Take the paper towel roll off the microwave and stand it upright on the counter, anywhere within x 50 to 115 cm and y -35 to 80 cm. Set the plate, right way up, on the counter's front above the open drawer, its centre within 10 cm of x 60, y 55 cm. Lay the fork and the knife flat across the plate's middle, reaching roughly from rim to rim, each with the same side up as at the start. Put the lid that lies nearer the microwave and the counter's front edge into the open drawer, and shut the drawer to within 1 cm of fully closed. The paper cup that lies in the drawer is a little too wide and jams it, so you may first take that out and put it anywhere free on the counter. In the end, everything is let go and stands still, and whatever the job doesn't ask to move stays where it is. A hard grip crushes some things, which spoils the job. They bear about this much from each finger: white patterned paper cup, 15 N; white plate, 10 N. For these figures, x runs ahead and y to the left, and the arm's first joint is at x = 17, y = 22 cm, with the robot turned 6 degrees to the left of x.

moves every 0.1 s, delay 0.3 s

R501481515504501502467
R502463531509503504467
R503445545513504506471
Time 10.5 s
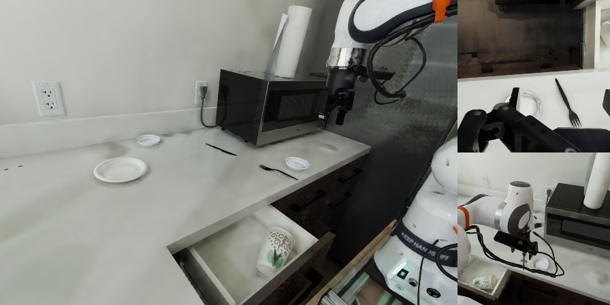C526 R583549413506600493417501444089e649463322

R505434554515505507481
R507430556516505507490
R507430557516505507500
R507432557516504507500
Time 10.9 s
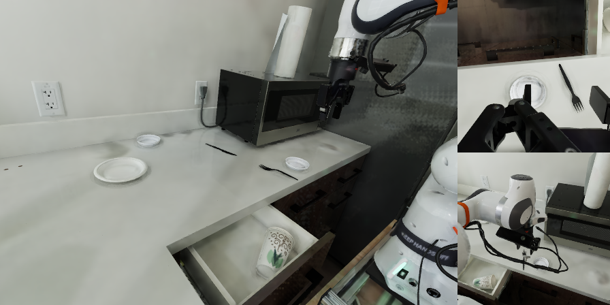C526 R583540420502600500416501446061e649463322

R507433557515504507500
R507434558515504506500
R507434559515504505500
R506434561515504505500
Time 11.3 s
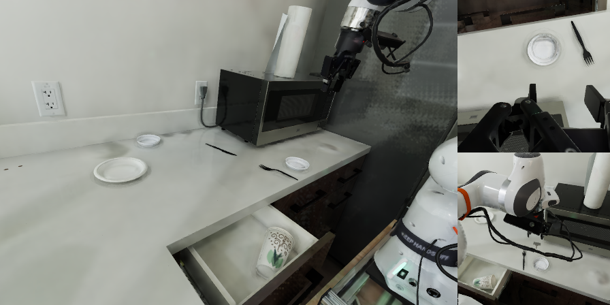C526 R584521435494599516413502452056e649463322

R505434561515503505500
R506434561515503505500
R506434562515504504500
R506433562515504504500
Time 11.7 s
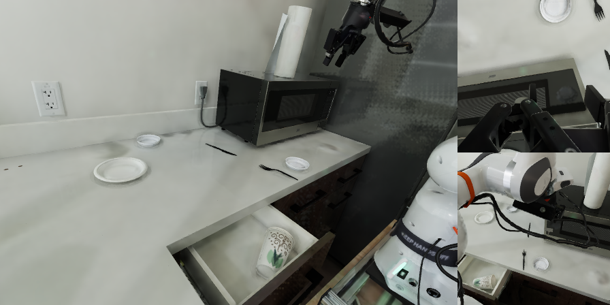C526 R585502449487594531410502456056e647461324

R506433562515504504500
R506433562515504505500
R506433562515504505500
R505435564514504504500
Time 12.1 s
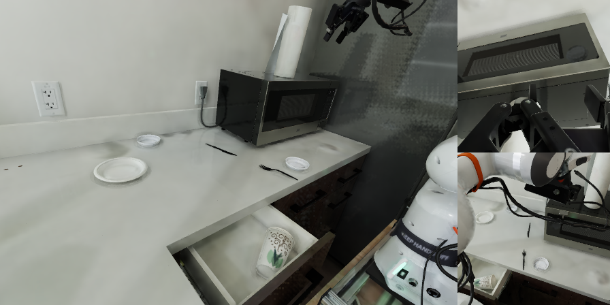C526 R586484465482587545408501461056e644459329

R503436566513504504500
R499441571512504504500
R495445576512503504500
R494461559508502503500
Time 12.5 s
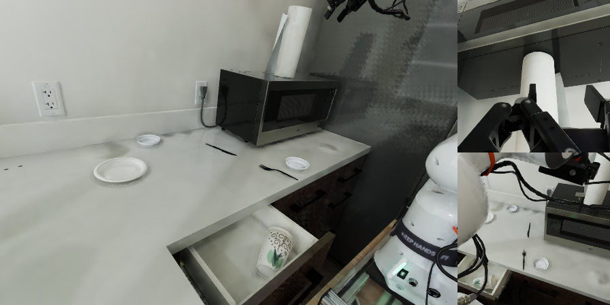C526 R587466480479579558406501466056e640457337

R492470555506501501500
R491475551505500501500
R490474553505500501500
R493477544505499501500
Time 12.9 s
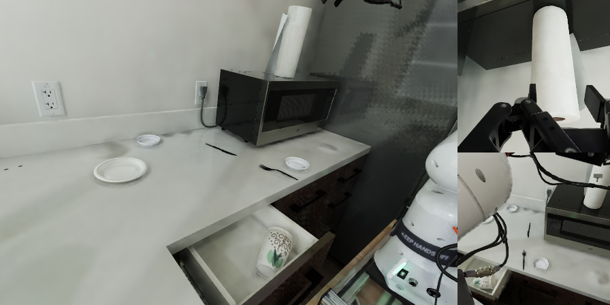C526 R587454495479572566405500470056e635455348

R492480546504499501500
R490482549504499500500
R489483552504500500500
R490485545503500500500
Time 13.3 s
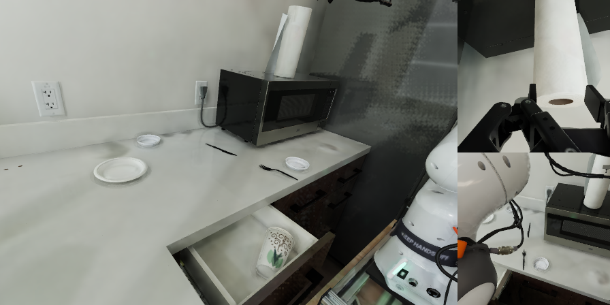C526 R584449508478569569404499471056e629456360

R491488542
R492490536
R494491531
R495491527
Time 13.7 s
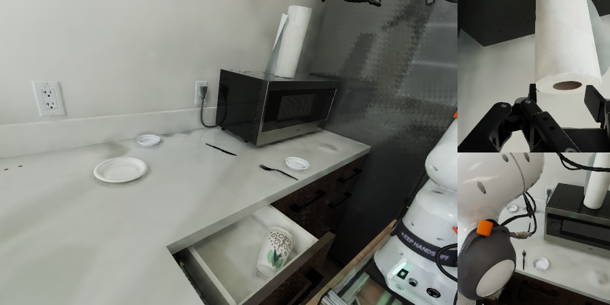C526 R581446518478567571404499471056e624457369

R496492523
R497492519
R498493516
R498493515
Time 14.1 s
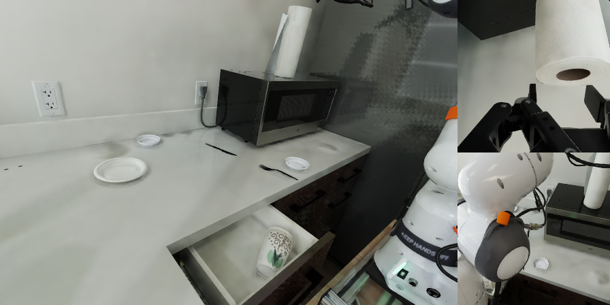C526 R578446528478567571404498472056e619461380

R498494514
R499494513
R499495511
R500495508
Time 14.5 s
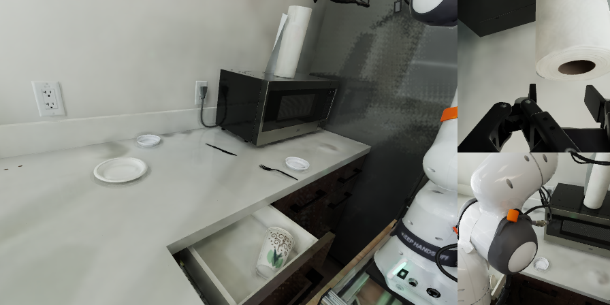C526 R577445531478567571404499472056e617464385

R501495505
R502495503
R502495501
R503496501
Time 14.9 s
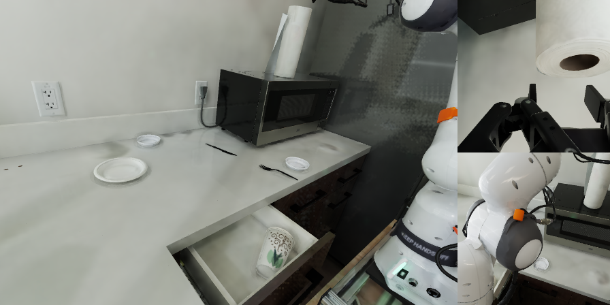C526 R576445534478567571404499472056e615466389

R502496501
R502497502
hold
hold
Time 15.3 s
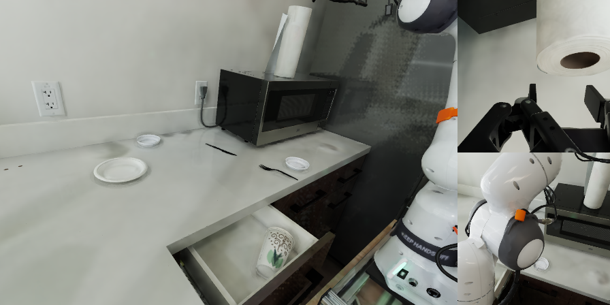C526 R577444535478567571404499471056e615467391

hold
hold
hold
hold
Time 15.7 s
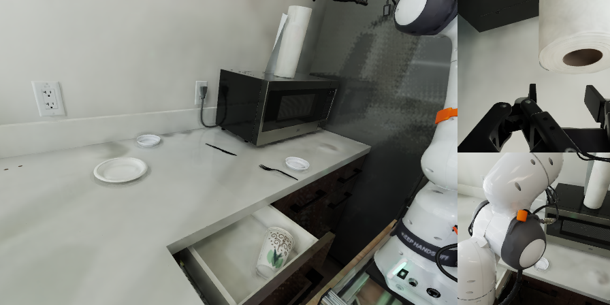C526 R577444535478567571404500471056e615468392

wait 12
R503511498497500499500
R505520498494501498500
R506523498493501498500
R505523500495501498500
R503521503497501499500
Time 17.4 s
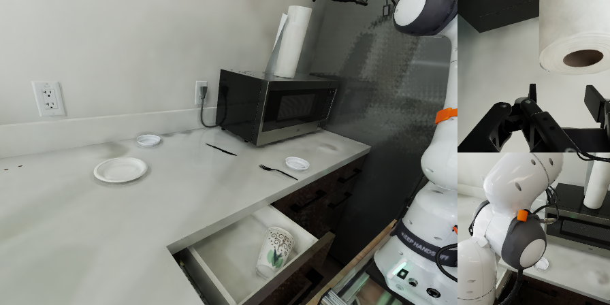C526 R577445535478568570404500471056e615468392

R502520504
R501515503
R501511503
R500508502
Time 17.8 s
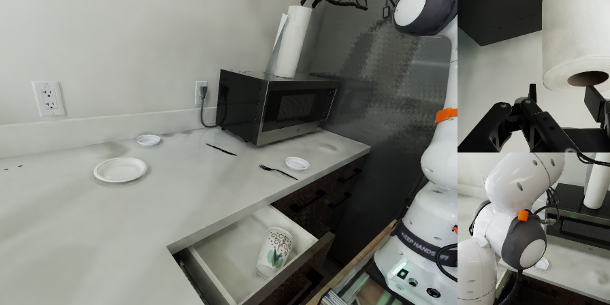C526 R578451535479572567404499471056e615468392

R499508502
R498509502
R497509502
R496506501
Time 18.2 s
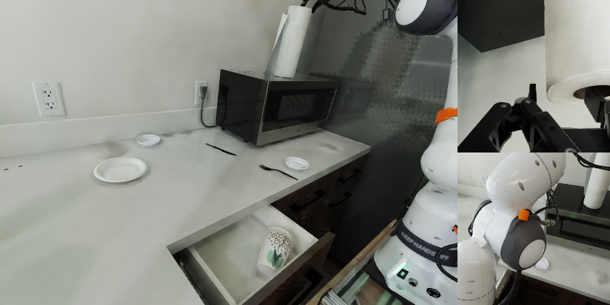C526 R579455536480573565404499472056e615467392

R496503500
R496501500
R496500500
R497500500
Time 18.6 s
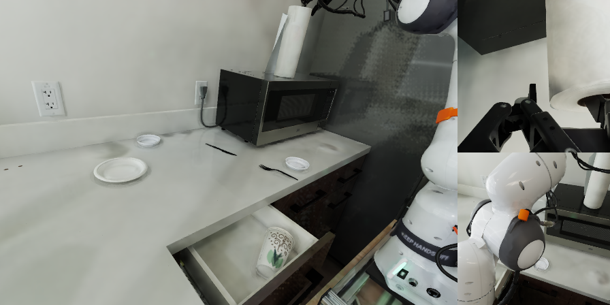C526 R579457536480573565404498472056e616467391

R497501500
hold
hold
hold
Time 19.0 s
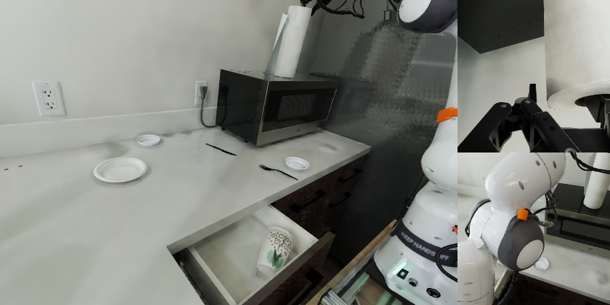C526 R578457537479572566404498472056e616466390

hold
hold
hold
hold
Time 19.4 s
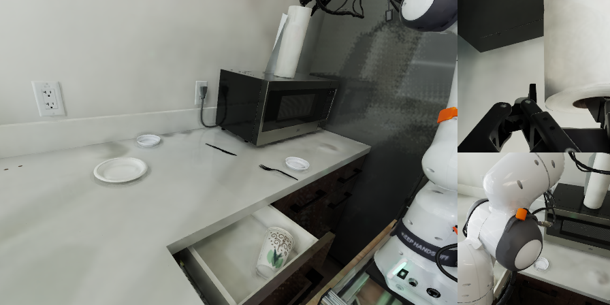C526 R578457536480572567404500471056e616466389

R500499501500500500460
R500499501500500500460
R500499501500500500460
R500499501500500500460
R501500501500500500467
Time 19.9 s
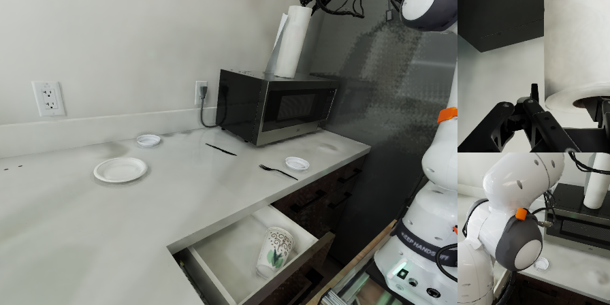C526 R578457536480572567404500472052e616466389

R501500501499500500469
R501500501499500500469
R501500501499500500469
hold
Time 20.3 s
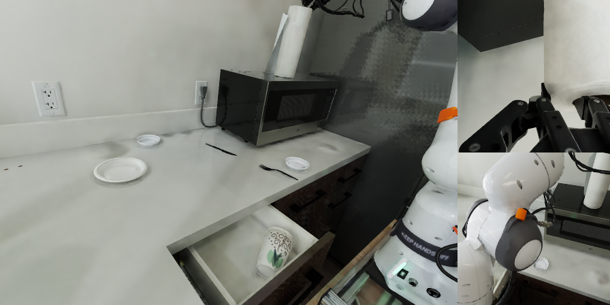C526 R578457536480572567404500471031e616466389

hold
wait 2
R500493498
R501485494
R502478491
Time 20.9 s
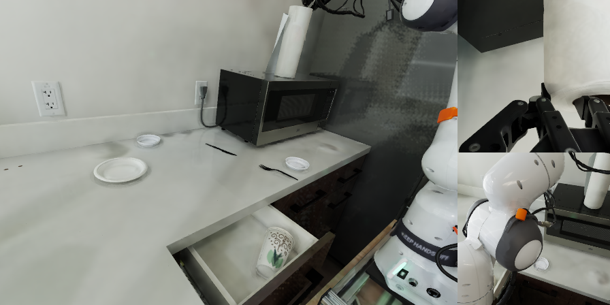C526 R579457536480572566404500472031e616466389

R502472489
R500477492
R499485496
R497492501
